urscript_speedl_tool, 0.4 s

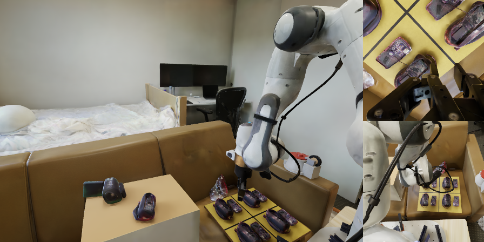R 267 549 676, -1 100 1, -32 1 -95, 25. Camera 776, 0 28 96, 100 0 0

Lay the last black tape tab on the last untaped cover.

speedl(in_tool([-0.002, 0.001, -0.001, 0.00, 0.00, -0.01]), a=5)
rq_move(181)
